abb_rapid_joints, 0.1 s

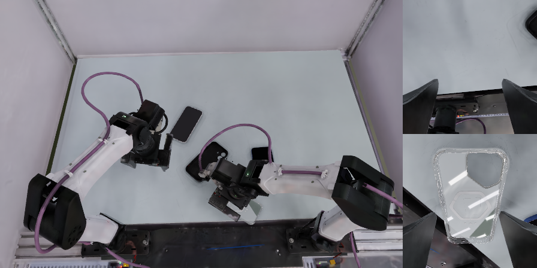R joints 63 90 48 -34 1 6, 117 -68 25, 12 20 -97, 84 -54 -1, 88. L joints -27 81 61 -60 -4 -18, 212 204 114, 20 -2 -98, -13 -99 -1, 88. Camera -158 31 972, 48 1 -87, -1 -100 -2
T_ROB_R: MoveAbsJ [62.8,90.3,48.2,-34.2,0.7,6.1], vmax, fine, tool0;
T_ROB_R: g_MoveTo 88.4;
T_ROB_L: MoveAbsJ [-26.8,80.5,60.6,-60.0,-4.4,-18.2], vmax, fine, tool0;
T_ROB_L: g_MoveTo 88.1;

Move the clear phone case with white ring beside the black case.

T_ROB_R: MoveAbsJ [63.0,91.3,47.2,-31.5,1.6,7.6], vmax, fine, tool0;
T_ROB_L: g_MoveTo 88.4;
